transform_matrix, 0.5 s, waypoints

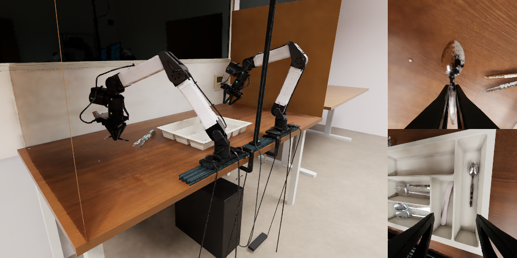R 280 -137 159, 34 30 -89, 8 -95 -29, 61. L 381 509 82, 21 -1 -98, 44 -89 11, 11. Camera -530 913 428, 69 -66 -31, -69 -72 0
right matrix: 0.939 0.080 0.335 0.280 -0.027 -0.953 0.301 -0.137 0.344 -0.292 -0.893 0.159; gripper: 0.061
left matrix: 0.871 0.443 0.214 0.381 0.456 -0.890 -0.012 0.509 0.185 0.108 -0.977 0.082; gripper: 0.011

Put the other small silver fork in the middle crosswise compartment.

right matrix: 0.945 0.124 0.303 0.264 -0.038 -0.878 0.477 -0.126 0.325 -0.462 -0.825 0.161; gripper: 0.062
left matrix: 0.873 0.343 0.347 0.377 0.422 -0.887 -0.187 0.442 0.243 0.309 -0.919 0.130; gripper: 0.000
